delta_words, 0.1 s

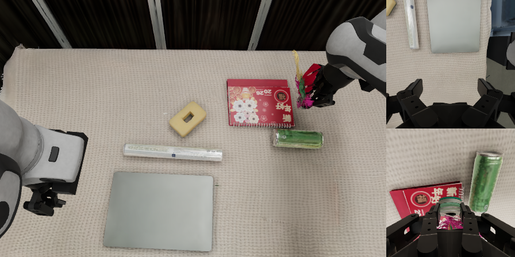R 334 739 380, -32 94 -12, -4 -14 -99, 28. L -253 551 108, -3 100 -1, -8 -1 -100, 85. Camera 855, 0 93 36, 100 0 0

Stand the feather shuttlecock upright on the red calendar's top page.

R left 41 down 4 away 19 tipaway 1 ccw 7 tipleft 15 close 28
